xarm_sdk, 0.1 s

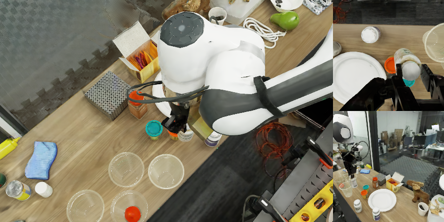R 471 161 233, -10 -3 -99, -1 100 -2, 27. Camera 289 415 989, 29 -29 -91, -71 -71 0
arm.set_servo_cartesian([470.6, 160.6, 232.7, -178.6, -5.8, -179.3])
arm.set_gripper_position(281)

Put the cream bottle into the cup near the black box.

arm.set_servo_cartesian([488.3, 238.2, 232.7, -180.1, -7.9, -180.0])
arm.set_gripper_position(2)
